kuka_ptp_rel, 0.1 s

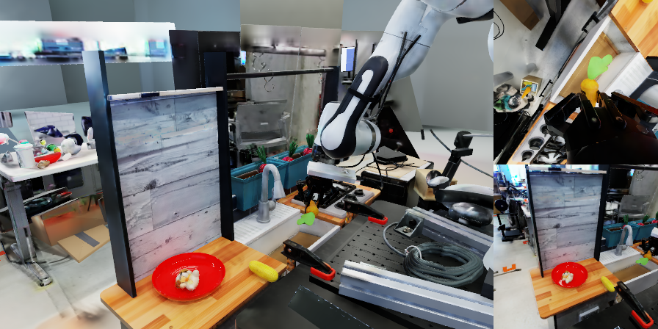R joints -50 55 19 -113 -31 170 41, 528 -238 188, 16 9 -98, 76 62 18, 25. Camera 34 590 635, 65 -70 -30, -73 -68 0

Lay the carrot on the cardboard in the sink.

PTP_REL {A1 0.56, A2 1.14, A3 -0.42, A4 1.42, A5 -0.23, A6 -0.05, A7 -0.25}
GRIP(0.0)
